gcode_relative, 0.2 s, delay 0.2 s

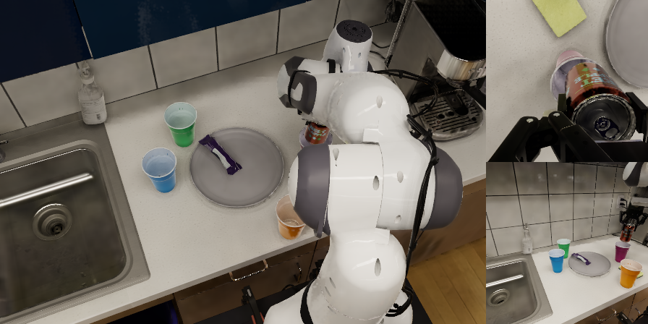R 485 -215 355, 11 2 -99, 51 85 7, 59. Camera -188 245 1427, 50 -19 -85, -35 -94 0

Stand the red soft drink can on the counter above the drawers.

G91 G1 X-9.9 Y-25.1 Z-11.3 A0.0 B0.9 C-5.1 S19.2
